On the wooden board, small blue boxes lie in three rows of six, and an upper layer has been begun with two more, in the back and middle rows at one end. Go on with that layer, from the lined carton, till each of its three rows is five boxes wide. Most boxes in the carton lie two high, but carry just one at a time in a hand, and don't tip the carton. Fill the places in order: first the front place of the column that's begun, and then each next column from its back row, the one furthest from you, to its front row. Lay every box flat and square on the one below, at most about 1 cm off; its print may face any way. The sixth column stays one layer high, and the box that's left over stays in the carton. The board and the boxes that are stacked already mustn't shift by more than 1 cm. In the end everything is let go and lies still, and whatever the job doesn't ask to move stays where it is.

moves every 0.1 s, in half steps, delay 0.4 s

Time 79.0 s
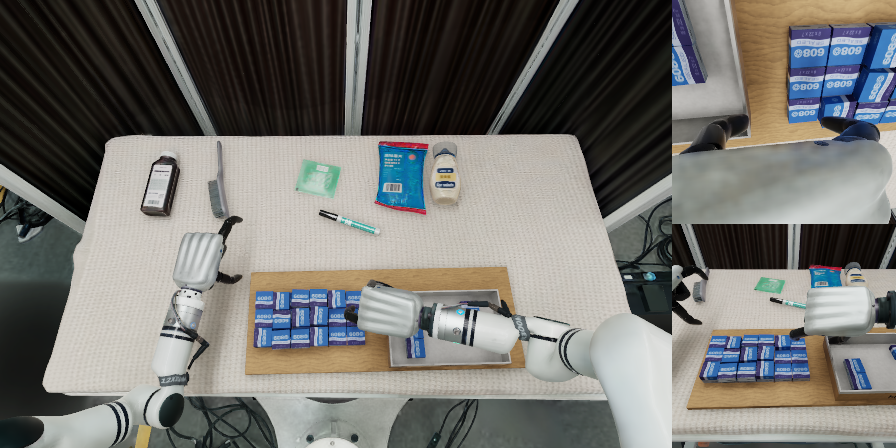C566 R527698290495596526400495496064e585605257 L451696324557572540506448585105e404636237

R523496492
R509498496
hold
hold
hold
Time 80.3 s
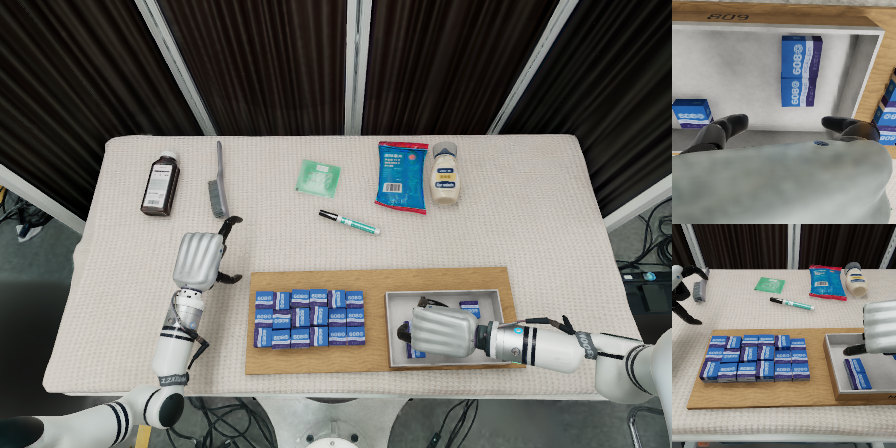C566 R543704285500596526400501496064e591603253 L451696324557572540506448585105e404636237

R497516497
R497506497499500502460
R498502499500500500460
R498482499500500500465
R498464499500500500483
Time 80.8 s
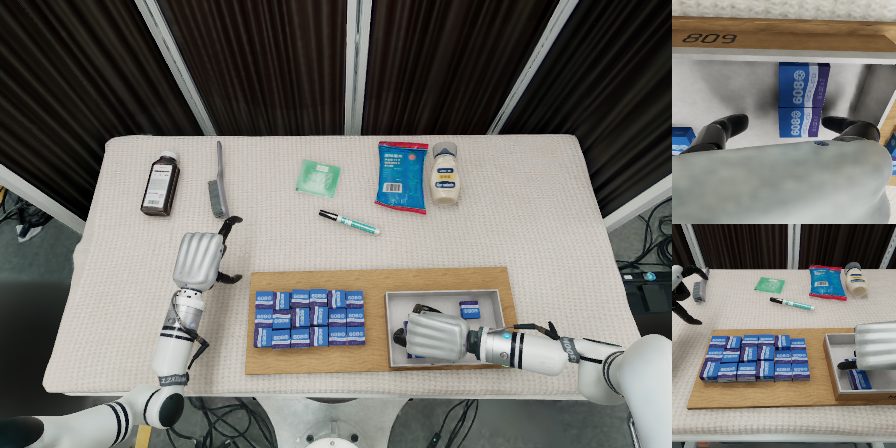C566 R542711285499597526400500496064e590611253 L451696324557572540506448585105e404636237

R477442508499502504483
R452432513500502506483
R407450521502502515490
R376478521500504521490
R363498513497502518490
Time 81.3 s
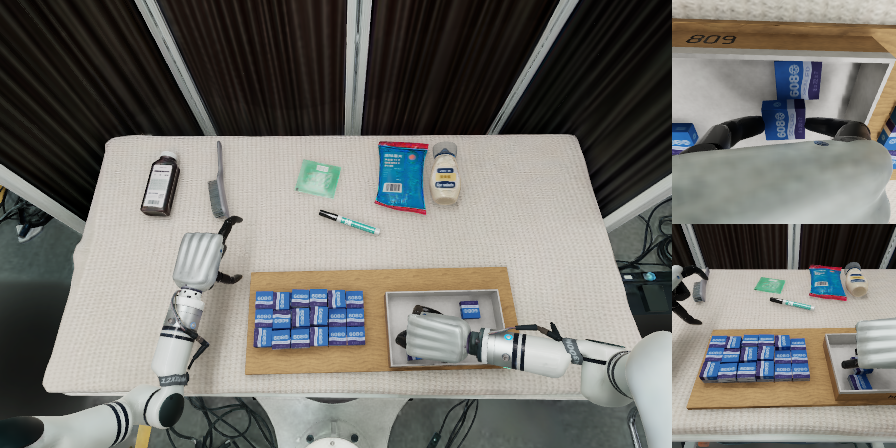C566 R540705284498597525400499496032e590608254 L451696324557572540506448585105e404636237

R370508511496502513490
R409518507498500506490
R444528501
R477520502
R489506501
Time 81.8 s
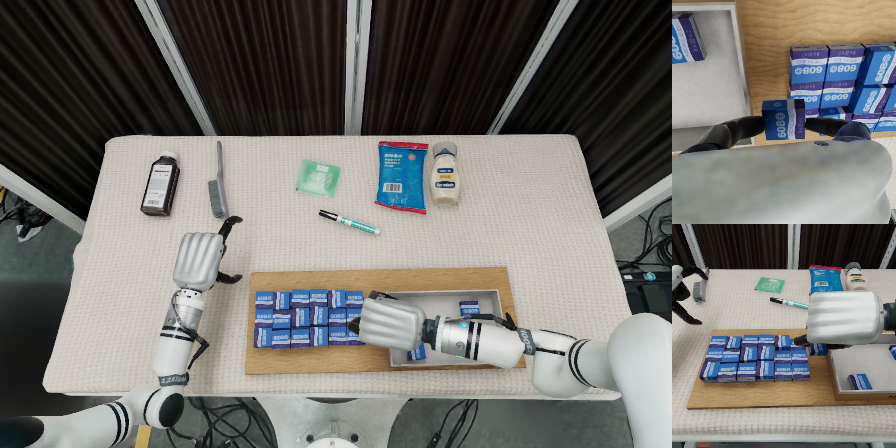C566 R512698289485595526401485498032e583607258 L451696324557572540506448585105e404636237

hold
hold
hold
R498514499500502500504
R498526499
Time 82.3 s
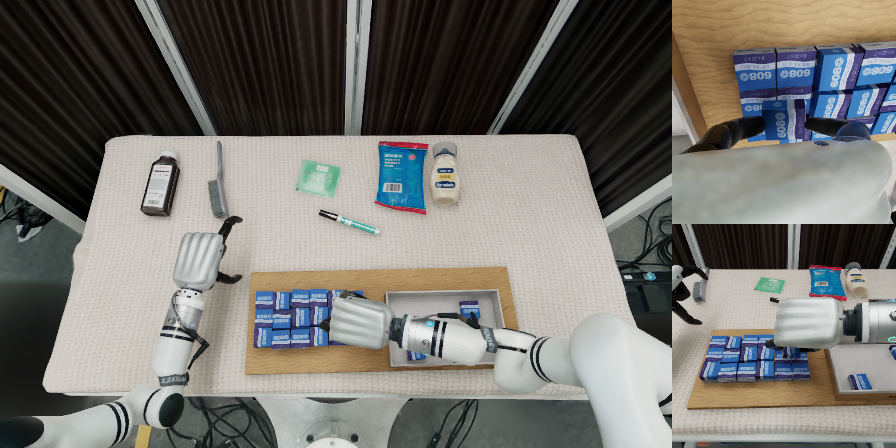C566 R505701290485595526401485498032e578612259 L451696324557572540506448585105e404636237

R501530498
R500526500
R498516499
R498510499
R500504500499500502518
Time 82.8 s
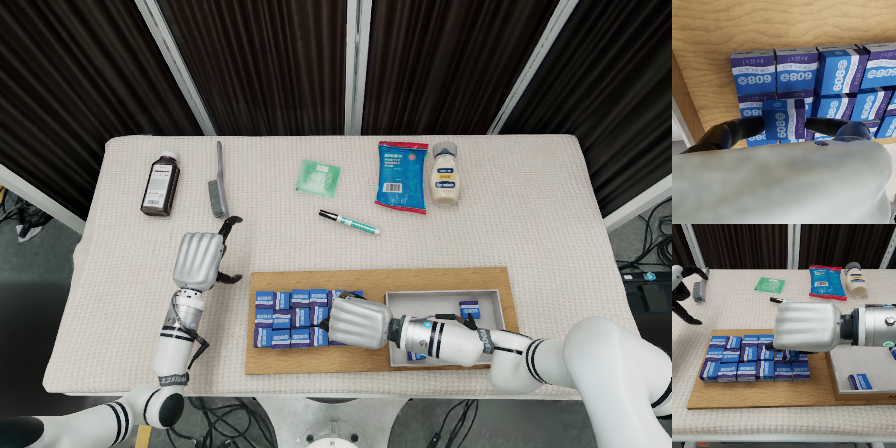C566 R505705290485595526401485499032e577615259 L451696324557572540506448585105e404636237

R501502498499500502518
R501500498500498500508
hold
hold
hold
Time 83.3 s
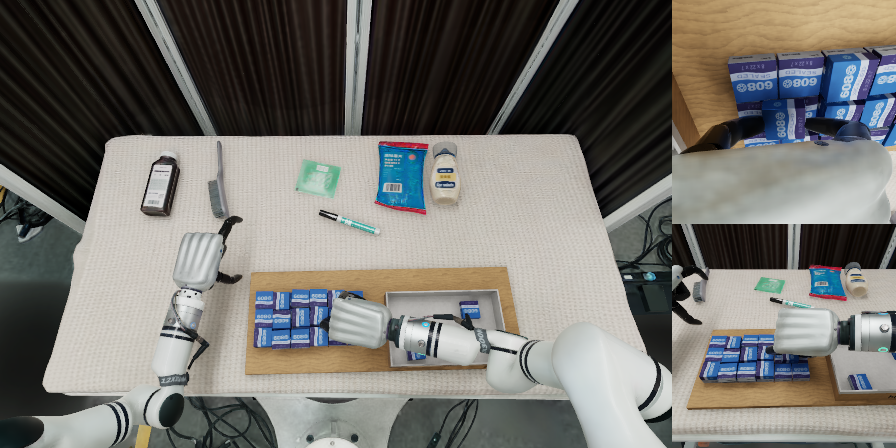C566 R504707291484595526401484499037e576618258 L451696324557572540506448585105e404636237

R495498503500500508500
R492496506499500516500
R485498500500500515500
R480498496501500513500
R480498496500500508500
R484500498
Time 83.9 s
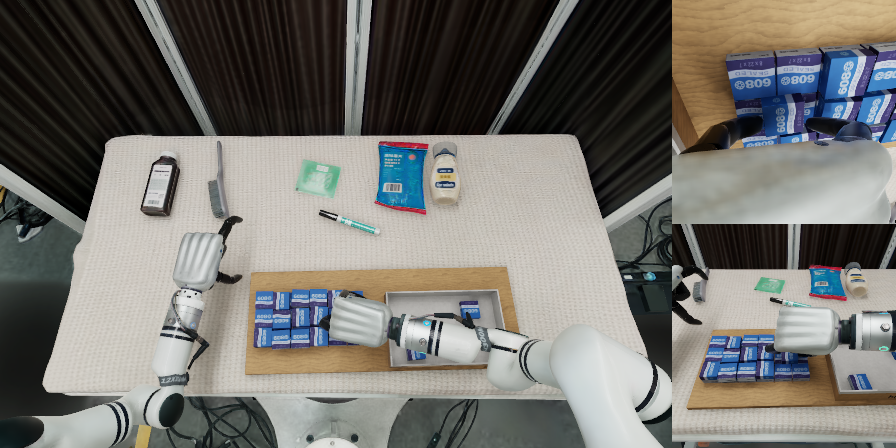C566 R504707292479594525402479499038e576620257 L451696324557572540506448585105e404636237

R492490498
R501480498
R516470494502500499500
R524466488505500497500
R560474459507498490530
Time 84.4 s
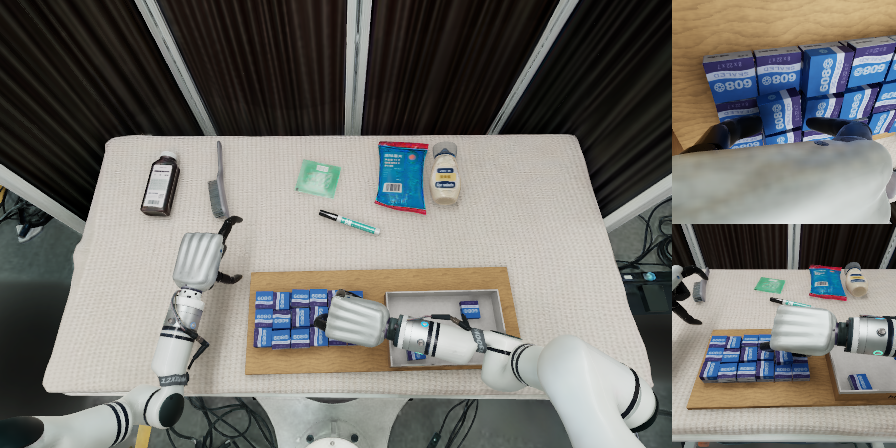C566 R500705291474593526404473498038e576622256 L451696324557572540506448585105e404636237

R591482435510496480530
R619488434499492468515
R630484446488492461505
R627484478482494468500
R614484495476496481500
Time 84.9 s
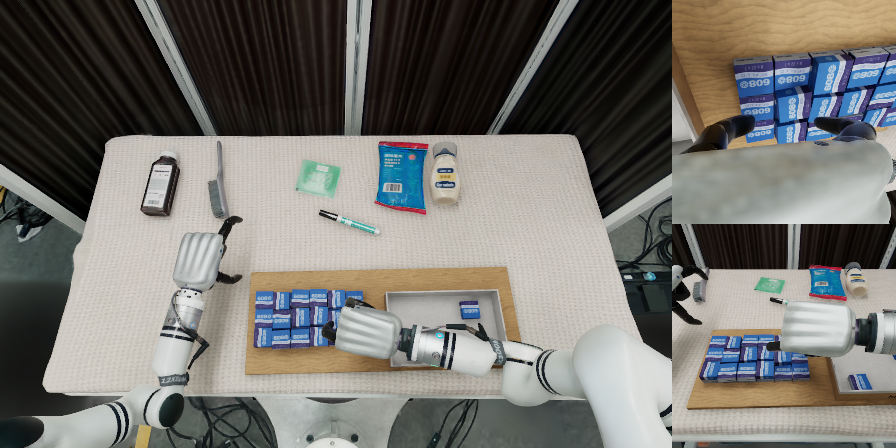C566 R511700282480593531402481494062e582612256 L451696324557572540506448585105e404636237

R580486510486498492500
R552490508492498498500
R522496504
R508500502
hold
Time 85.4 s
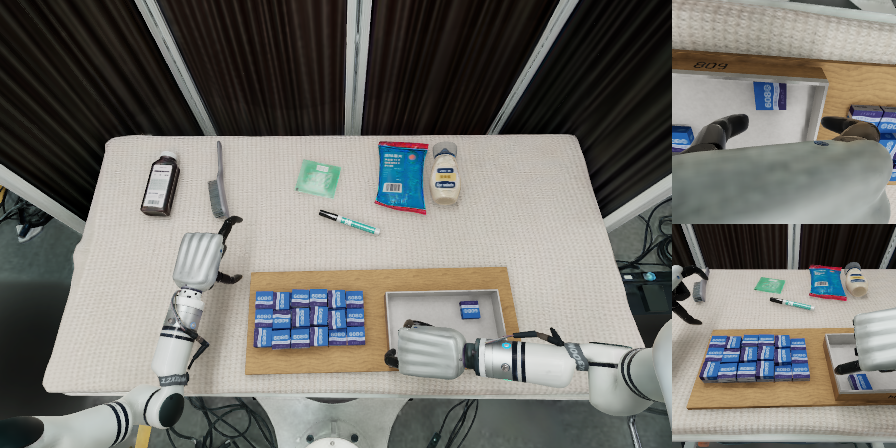C566 R539697275499599514400501491063e589595256 L451696324557572540506448585105e404636237

hold
R499518498
R499536496
R500552494
R497558495
R497552497
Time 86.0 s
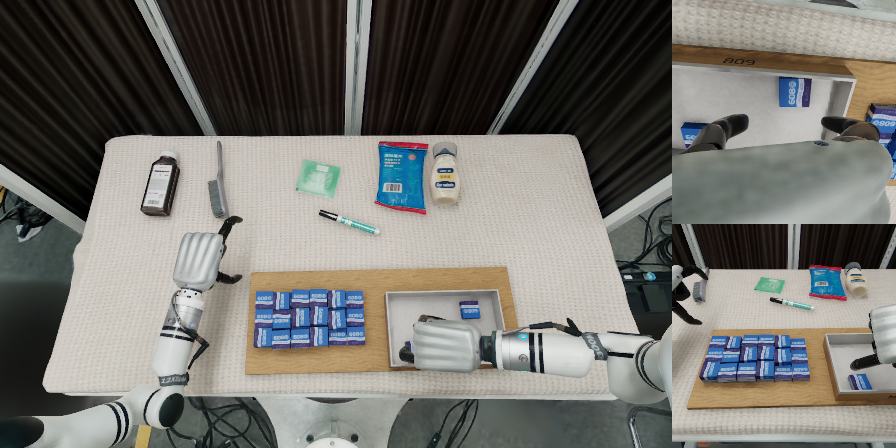C566 R542698275499599513400500490063e590597255 L451696324557572540506448585105e404636237

R495542496
R496524499
R496512499
R498504501499502502460
R498502499499502502460
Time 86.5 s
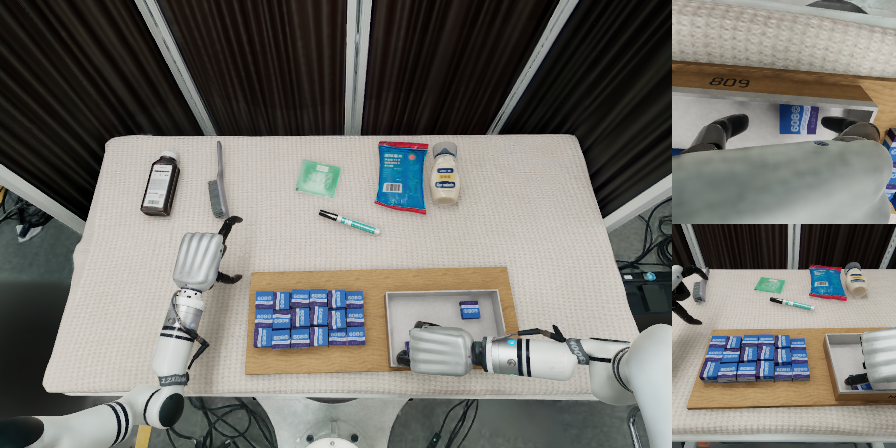C566 R543710275500599513400501490063e589606254 L451696324557572540506448585105e404636237

R500482500500502500467
R499464502500500500483
R476442510501502502483
R453432512500504506483
R406450517500508515490
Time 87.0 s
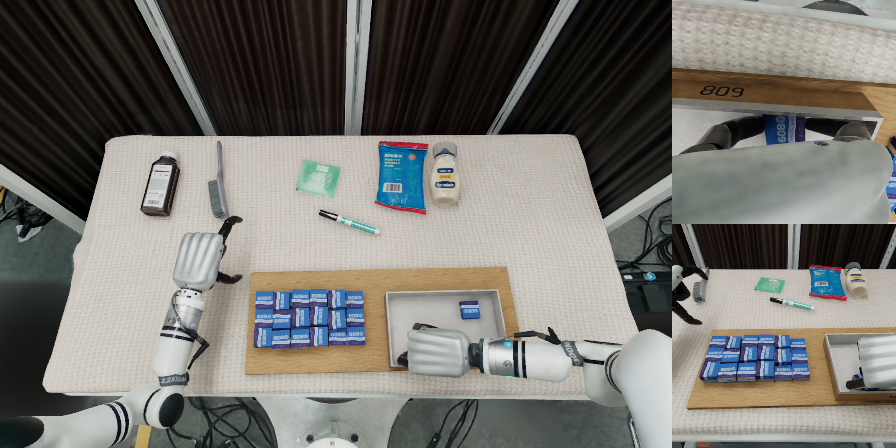C566 R542710274499599512400500491032e589607254 L451696324557572540506448585105e404636237

R377478523500512521490
R365498514497508518490
R374508510497506512490
R410518508498502508490
R446526501
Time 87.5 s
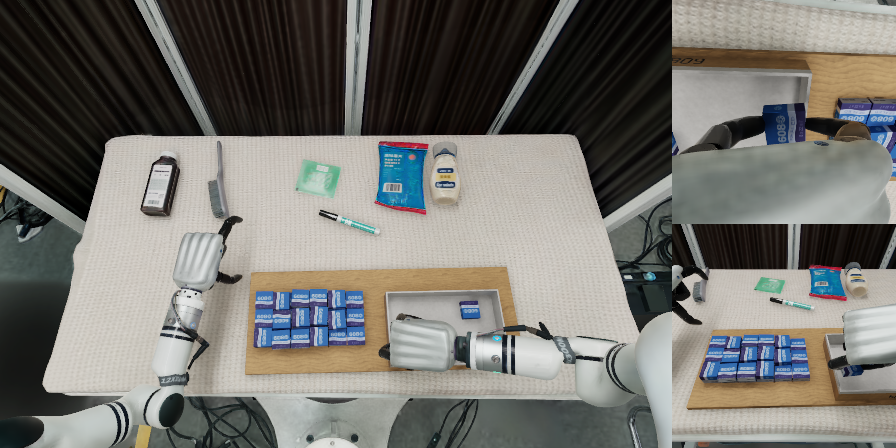C566 R524698278489599513401490496032e586601257 L451696324557572540506448585105e404636237

R479518500
R490504499
hold
hold
R499514502501502498504
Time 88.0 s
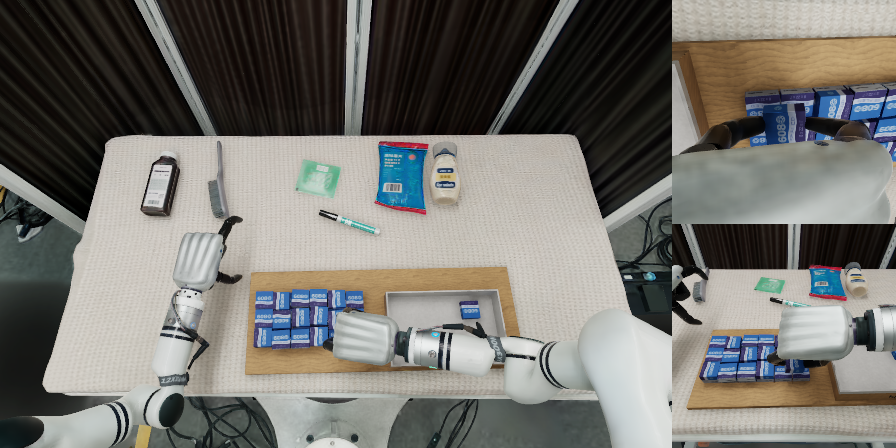C566 R505701279484598512401484498032e579608260 L451696324557572540506448585105e404636237

R499526504
R500530500
R500526500
R498518499
R498510501
